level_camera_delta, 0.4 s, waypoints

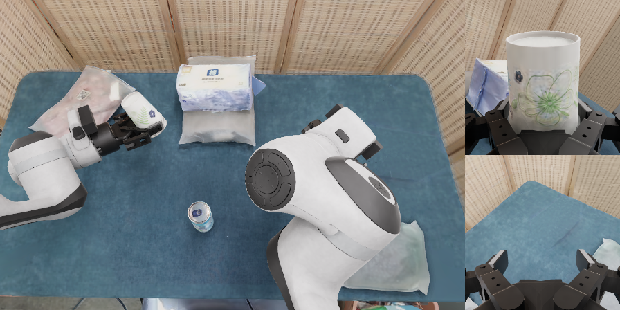R 233 554 235, 58 71 41, 58 0 -81, 85. L -188 689 374, 87 8 48, 46 -46 -76, 70. Camera 862, 1 93 37, 100 -1 0

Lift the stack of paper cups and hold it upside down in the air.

R500500500500500500501 L522442486459528467501
